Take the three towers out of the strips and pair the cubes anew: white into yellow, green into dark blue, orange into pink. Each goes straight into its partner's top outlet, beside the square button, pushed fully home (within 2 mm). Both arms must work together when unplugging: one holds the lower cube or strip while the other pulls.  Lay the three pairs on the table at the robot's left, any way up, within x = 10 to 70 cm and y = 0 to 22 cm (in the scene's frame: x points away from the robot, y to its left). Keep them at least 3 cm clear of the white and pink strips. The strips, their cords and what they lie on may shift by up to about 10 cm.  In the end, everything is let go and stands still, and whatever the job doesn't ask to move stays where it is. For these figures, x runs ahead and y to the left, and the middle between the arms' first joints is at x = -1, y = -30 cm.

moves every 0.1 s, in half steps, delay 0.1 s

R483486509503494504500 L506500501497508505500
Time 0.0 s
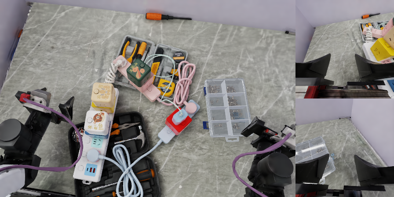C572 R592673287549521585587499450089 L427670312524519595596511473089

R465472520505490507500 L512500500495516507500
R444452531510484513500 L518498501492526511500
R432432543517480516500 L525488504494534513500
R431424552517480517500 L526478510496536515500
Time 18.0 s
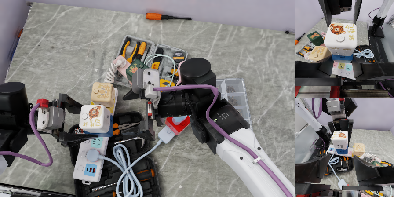C572 R481632284403522495496508600083 L465647281599515507507499400060

R493474493509494507500
R495476495507496507500
R497482496507496505500
R499488496
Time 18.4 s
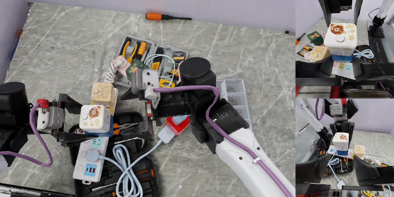C572 R480631283402519493493506600083 L465647281599515507507499400060

R502492498
R502494498
R502494500
R502496500
R502496500
R502496500
R502496500
R502496500
hold
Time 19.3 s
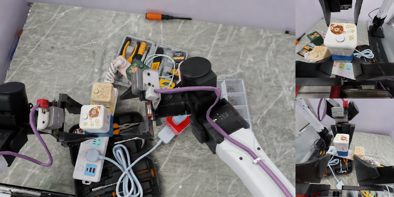C572 R480630283402518492492504600083 L465647281599515507507499400060

hold
hold
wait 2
R481502497501506504500
R461502494503510508500
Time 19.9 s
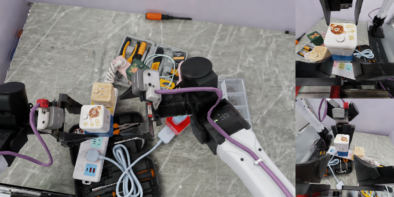C572 R480629283402518492492503600083 L465647281599515507507499400060

R444504491506512509500
R436514490502512510500
R443518501499512508500
R451522510497512505500
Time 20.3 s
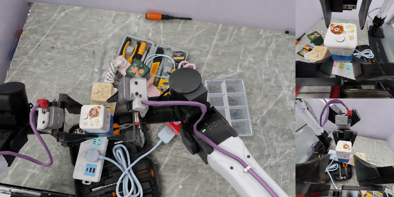C572 R472627280401514493493498600083 L465647281599515507507499400060

R456532515494512501500
R454544518491510497500
R464546518489510496500
R477538518491508497500
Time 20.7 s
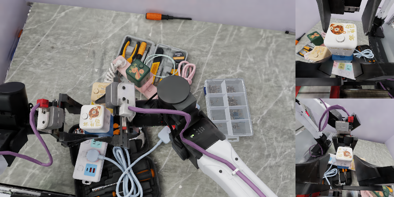C572 R466627279401512495494496600083 L465647281599515507507499400060

R489524520494508499461
R493516517496506501461
R493518517496506499471
R493522509494502499487
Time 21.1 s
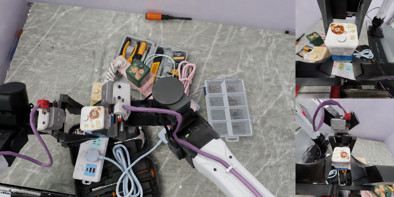C572 R465628280401512498497497600058 L465647280599515506506499400060

R493522509494502499487
R493520507496502499487
R494504503500500502490 L500504498498500500490
R498490498505500503490 L499510494496498501490
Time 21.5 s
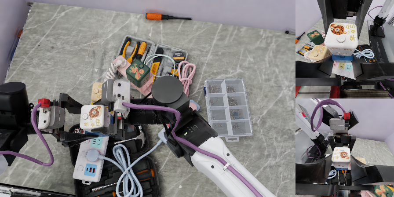C572 R464629281401512498498498600058 L465648281598516508508498400060

R499476496509498507490 L497518492492498503490
R499462494514498510490 L497528492489496506490
R499462494514498510490 L497528492489496506490
R499452494518498511490 L494536491485494507490
R499446494520496513490 L494540491483494509490
R501438494523496515490 L494546491481492509490
R501436494523496517490 L494548491481492509490
R501430492525496518490 L492550489480492511490
R501424492527496518490 L492554489478492512490
R501418492530496520490 L492558489478490512490
R501414492532496521490 L492562489476490514490
R501414492532496521490 L490560489476490514490
R501414492532496521490 L490560489476490514490
R501414492532496521490 L492560489476490514490
R501414492530496521490 L490560489476490514490
R501416492530496521490 L490560489476490514490
R501418492530496521490 L492558489478490514490
R501418492530496520490 L492556489478490514490
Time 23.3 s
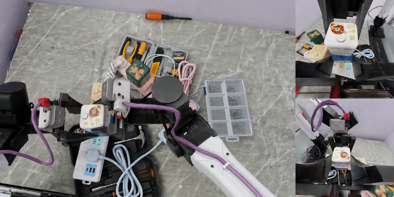C572 R464629282401511499498498600058 L465648281598516508508498400060

R501420492530496520490 L490556489478490514490
R501424492528496520490 L490558487478490514490
R499428494527496518490 L490560487476488514490
R500472502511500506490 L493546485481492509490
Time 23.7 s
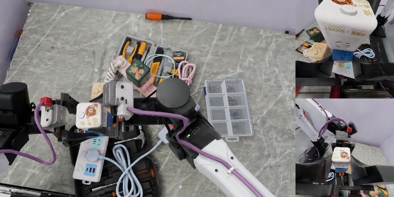C572 R464616279400501497496484599058 L464652281598520510511494401060

R493556521484504488490 L496518490492498503490
R486624537463508474490
R484640539457508471490 L502488502
R489624532461508472490 L503488504506502497490
